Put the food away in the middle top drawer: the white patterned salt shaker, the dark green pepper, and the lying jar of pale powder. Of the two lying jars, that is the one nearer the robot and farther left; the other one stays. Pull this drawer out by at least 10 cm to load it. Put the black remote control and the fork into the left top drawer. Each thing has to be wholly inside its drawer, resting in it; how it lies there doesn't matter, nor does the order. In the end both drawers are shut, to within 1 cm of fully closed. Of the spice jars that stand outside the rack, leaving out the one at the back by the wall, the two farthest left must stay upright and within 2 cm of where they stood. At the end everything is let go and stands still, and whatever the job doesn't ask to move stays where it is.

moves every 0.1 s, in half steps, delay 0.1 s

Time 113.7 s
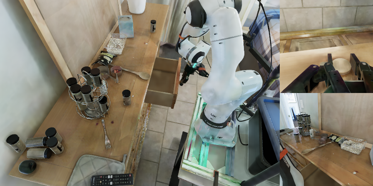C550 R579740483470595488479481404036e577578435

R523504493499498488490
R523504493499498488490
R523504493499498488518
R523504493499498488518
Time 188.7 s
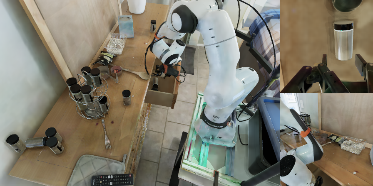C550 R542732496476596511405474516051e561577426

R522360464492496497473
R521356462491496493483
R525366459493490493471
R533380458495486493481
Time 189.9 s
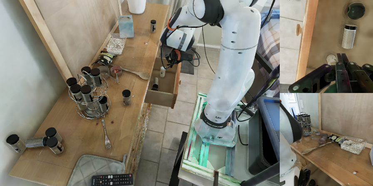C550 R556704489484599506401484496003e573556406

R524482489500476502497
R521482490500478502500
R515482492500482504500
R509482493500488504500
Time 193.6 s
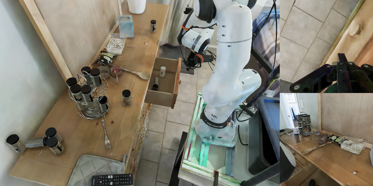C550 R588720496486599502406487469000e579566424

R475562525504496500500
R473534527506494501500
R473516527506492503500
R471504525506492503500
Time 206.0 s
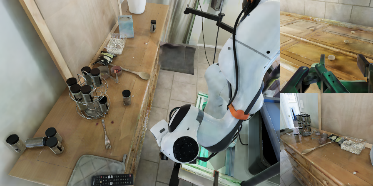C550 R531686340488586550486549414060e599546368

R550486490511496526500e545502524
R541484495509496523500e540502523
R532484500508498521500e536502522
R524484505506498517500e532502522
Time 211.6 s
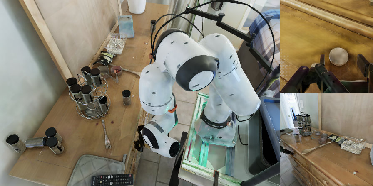C550 R493737374447567553480550416060e533577355

R507518513
R507516511
R505512507
R504506502
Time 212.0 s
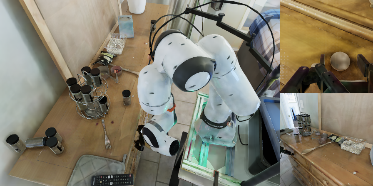C550 R494739376447567552481550416060e532578356

hold
R500500496
R500500496
hold
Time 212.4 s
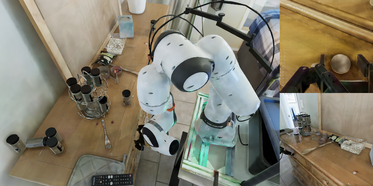C550 R494740376447568552481550415060e532578356

hold
hold
R500498500500500500460
R500498500500500500460
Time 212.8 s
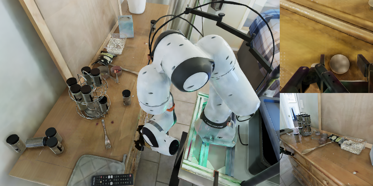C550 R494740376448568551482550415052e532578356

R500496500500500500460
R500496500500500500460
R498498496500500500463
R498498496500500500464
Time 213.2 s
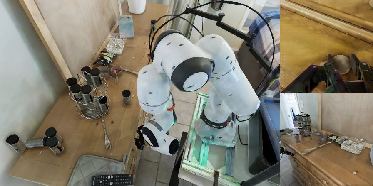C550 R494740376448568552481550415036e532578356

R498498496500500500464
R498498496500500500464
R498498496
R498498496
R498498496
R498498496
R513498492497502496490
R527498489493504489490
R556500483487510478490
R585500478480514469490
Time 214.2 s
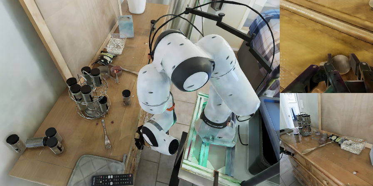C550 R495740376450570551481549415036e533577357

R608500473476518465490
R623502469473518460490
R629502469473518460490
R629502469473518460490
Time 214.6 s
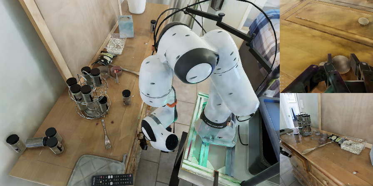C550 R506740373466582546482542411036e535573361

R618504472476518463490
R608504475480516467490
R595504477481514472490
R587504480483514474490
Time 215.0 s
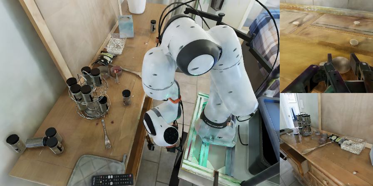C550 R518739370481590539481536409036e537570364

R570504484489510478490
R554504488492508485490
R541506491495504489490
R535506492495504491490
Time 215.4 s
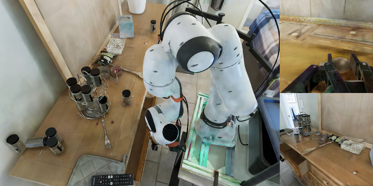C550 R522739369487592536480534408036e538569366

R533506492497504492518
R533506492497504492518
R533506492497504492518
R528504499499504494512
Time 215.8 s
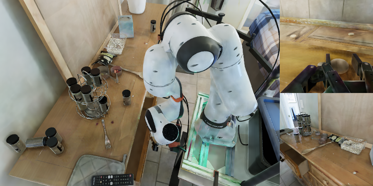C550 R524740367489593534480531407051e538569366

R519504510
R510502513
R503502512
R499502510
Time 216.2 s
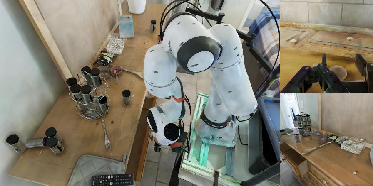C550 R527740368491594534480532407054e538569366

R497502508
R495502505
R496502503
R496500502
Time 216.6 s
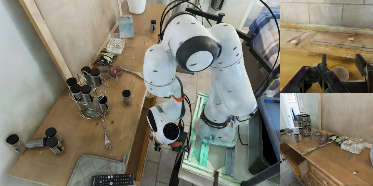C550 R527740368492594534479532408054e538569367

R498462480506498501493
R501422458508498501493
R501384440510496503488
R502352432511494507494
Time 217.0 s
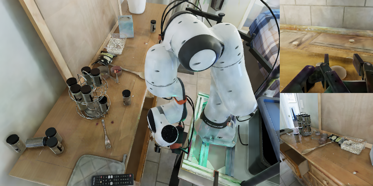C550 R527736364496593537479535409046e544565365

R504336432513492510488
R508330436515492512494
R496348447512492514489
R483368458510492515495
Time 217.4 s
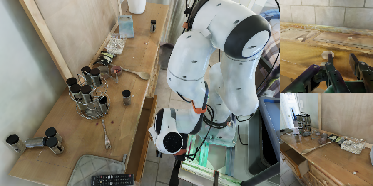C550 R528714352493590543480541411032e566553362

R453408472504492517490
R429444483500492518495
R413472489498492518492
R400488490498492518500
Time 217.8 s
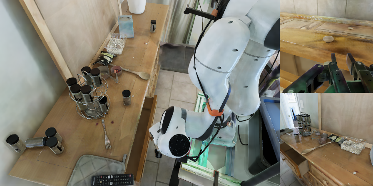C550 R520705349485589544481541411022e576549363

R390498491498492518493
R389506489498494518500
R407530489496496516495
R425550489497498512500
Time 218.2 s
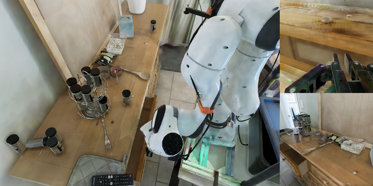C550 R507705349478587544481540410015e569551362

R447572492495498507500
R459586493493500505500
R466588494494500503500
R471582492494500503500
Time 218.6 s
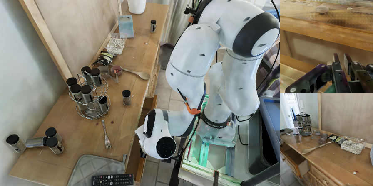C550 R503714351477586545481541411014e560555361

R473572491494500503500
R475550487491500505500
R478540485491500505500
R480534485491498505500
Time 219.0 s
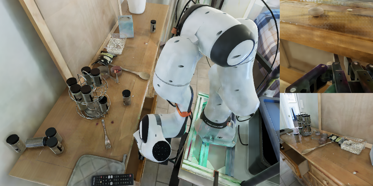C550 R502722352478587545480541411014e551560360

R479530487493498505500
R483534488494498503500
R487540490494500503500
R487546490494500501500
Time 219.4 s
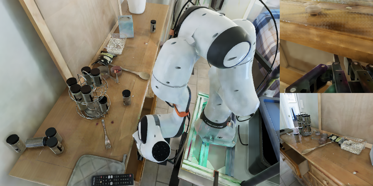C550 R500722352475586544480540411014e549561359

R489552491494500501500
R493554491494500499500
R497554490494500499500
R503554488494500497500
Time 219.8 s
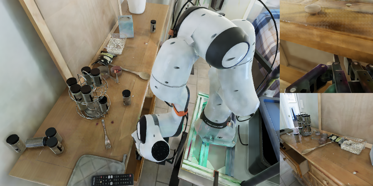C550 R498722352474586544480540411014e549561359

R505554489494500497500
R508554487495500495500
R508554487495500495500
R508554487495500495500
R508554487495500495500
R508554487495500495500
R508554487495500495500
R508554487495500495500
R508554487495500495500
R508554487495500495500
R508554487495500495500
R500500500500500500500
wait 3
R508496497
R517492496498500498500
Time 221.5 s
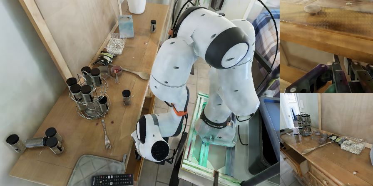C550 R498722352474586544479540411014e549561359

R527494493495502493500
R535496490491504489500
R549498482488504484500
R559500477486506480500
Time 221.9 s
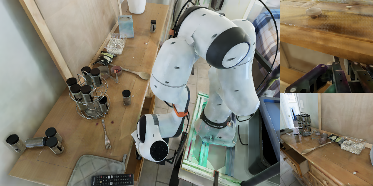C550 R500722352478587544479540411014e550561359

R578500469485506476500
R593500461485508474500
R606500454485508474500
R613498451485508476500
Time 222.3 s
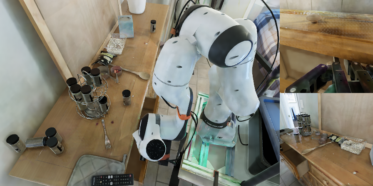C550 R510723349492590542479540411014e551560360

R590496458488504484500
R585496462489502489500
R579496465491502491500
R571496466491502493500
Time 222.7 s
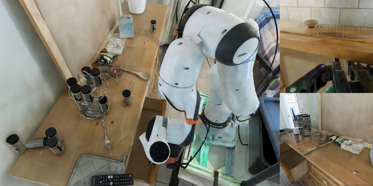C550 R523723345502592540480539410014e553559359

R567496466491502495500
R558496467492500499500
R552496468492500499500
R544496471492502501500
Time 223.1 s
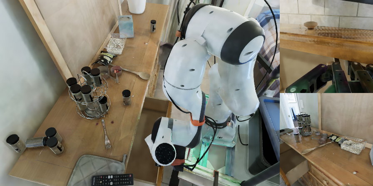C550 R529724343504592539482539410014e555558358

R538496470494502503500
R534496472494502503500
R532496472494502503500
R534496470493502505500
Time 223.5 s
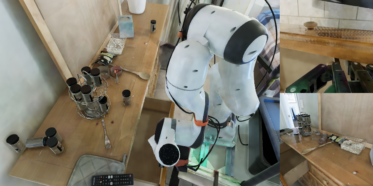C550 R533724342505592539482539410014e556557358

R534496470493502505500
R530496471493502505500
R523496473493502505500
R517496474493502505500
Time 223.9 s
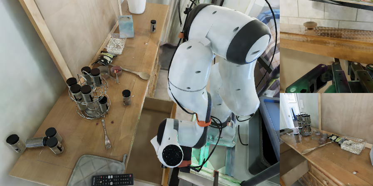C550 R535724342505592539482539410014e556557357

R513496475493502505500
R513496475493502505500
R513496475493502505500
R512496481
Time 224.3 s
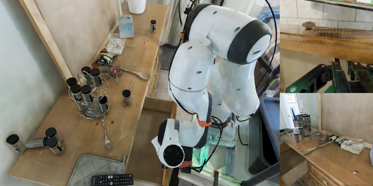C550 R536724340505593537481537409014e557557357

R507494489
R502494496
R500496500
hold
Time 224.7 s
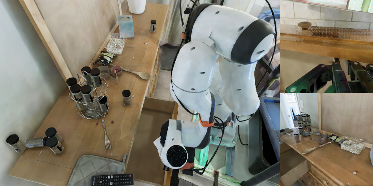C550 R537723338503593536480536409014e558557357

R502500504
R502502504
R502502504
R502502504
R502502504
R502502504
R502502504
R490484499
R478468495
R466434478498498498508
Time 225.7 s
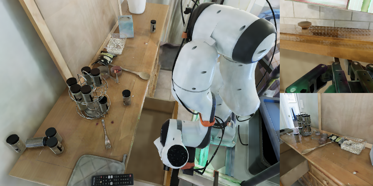C550 R537722337503594535481535408015e562555357

R456404464496498498508
R443380457496496502515
R433364456496494503509
R421360454494492503516
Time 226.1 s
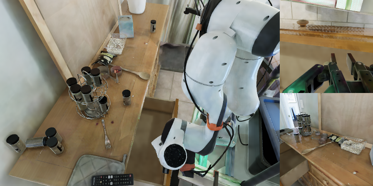C550 R533711331504595532482533407031e571551359

R415362453492490501509
R407368451488488501517
R406376448484488498510
R402380448482488496519
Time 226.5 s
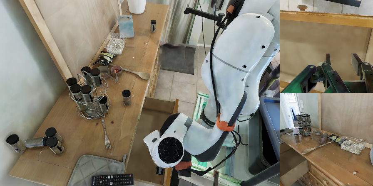C550 R520691323499596527487526404051e586547361

R400384448483488494510
R394392447481488494516
R390400442481488492507
R394420443481488492510
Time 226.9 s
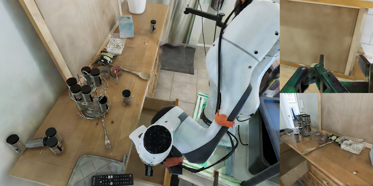C550 R508679317497598520492519402069e589547363

R398436443483488490500
R410456447483490488500
R408472445483492488500
R406480446483492488500
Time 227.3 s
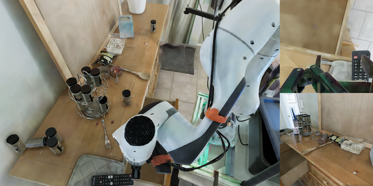C550 R495670309495599512498512401072e584548362

R406484448485492488500
R422488460487494488500
R429490467489494489500
R437490472489496489500
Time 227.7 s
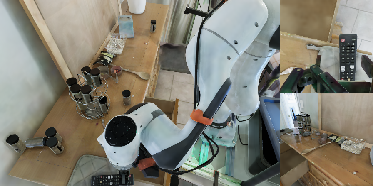C550 R487669303496600507502507400072e576549361

R441490475489496489500
R444490479491496491500
R448490484491498491500
R453492486493498491500
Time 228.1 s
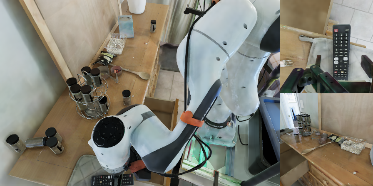C550 R482668300496600505503505400072e572550360

R457492489493498491500
R459492491493498491500
R459492493493498491500
R461494493493498491500
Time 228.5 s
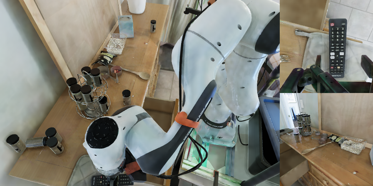C550 R479667298496600503505503400072e570551360

R466494498493498489500
R472496501495500489500
R473496503495500491500
R475496503495500491500
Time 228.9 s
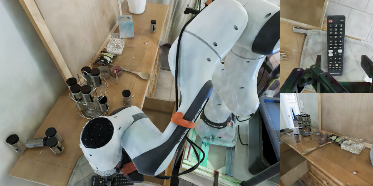C550 R478667298497600503505503400072e568552360

R477496503495500491500
R477496503497500494500
R482496500
R490498497
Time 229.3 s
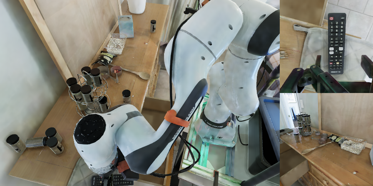C550 R475667299500600501505501400072e566552360

R498500496
R504500497
R506498499
R506498499
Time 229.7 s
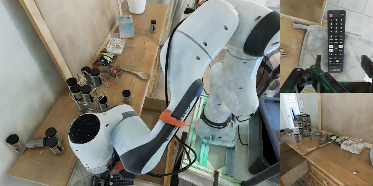C550 R475667298501600501505501400072e565553359

R506498499
R506498499
R506498501
R504498500
R504498502
R503498504
R503498504
R503526504
R503554504
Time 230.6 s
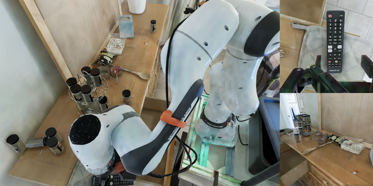C550 R475667298501600501506501400072e565553359

R500572502500500502500
R492584497
R486584496
R482582496
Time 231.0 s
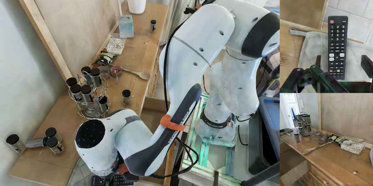C550 R478676298503600500506500400072e562554359

R480574498
R480566500
R480556502
R479548504501498506500
